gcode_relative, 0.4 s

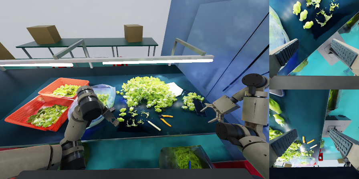R 450 -495 131, -1 38 -93, -100 -2 0, 76. L 417 137 149, 17 -15 -97, -65 -76 0, 76. Base. Head 0 41. Camera 121 0 679, 75 0 -66, -1 -100 0

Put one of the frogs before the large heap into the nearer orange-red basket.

M100 (base) 18.9 -5.3 -0.2
